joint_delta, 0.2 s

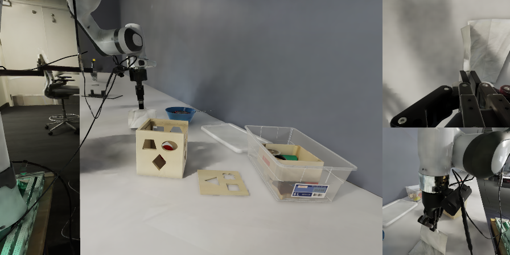R joints 17 12 23 -113 -16 119 62, 467 337 124, 4 -16 -99, 23 96 -15, 8. Camera 238 -632 345, 43 85 -30, 90 -44 6

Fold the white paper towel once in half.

R554635498667451396544492
